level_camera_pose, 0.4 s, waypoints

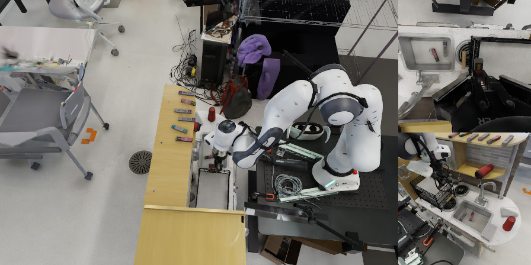R 88 1251 555, -6 100 -6, -3 -6 -100, 17. Camera 1469, 0 86 51, 100 0 0
R522813389494600494497494400017

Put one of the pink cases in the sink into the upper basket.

R519813357499599490491490401000
